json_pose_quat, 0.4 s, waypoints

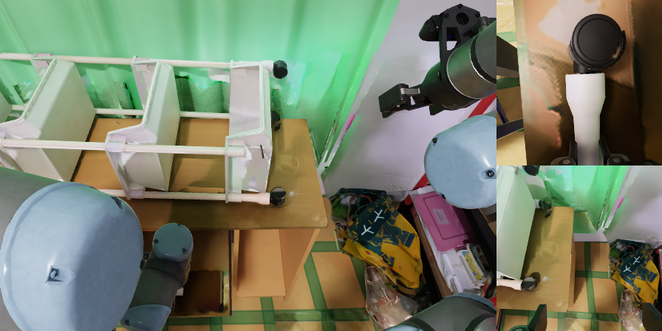R 376 -360 412, 46 0 -89, 1 -100 1, 88. L 243 121 -80, 2 14 -99, 99 -11 1, 21. Camera -56 -12 847, 60 -9 -80, -9 -100 4
{"right": {"position": [0.376, -0.360, 0.412], "rotation": [0.003, 0.972, 0.005, 0.236], "gripper": 0.088}, "left": {"position": [0.243, 0.121, -0.080], "rotation": [0.045, -0.742, -0.667, -0.055], "gripper": 0.021}}

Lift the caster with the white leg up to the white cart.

{"left": {"position": [0.241, 0.119, -0.038], "rotation": [0.038, -0.853, -0.517, -0.060], "gripper": 0.000}}
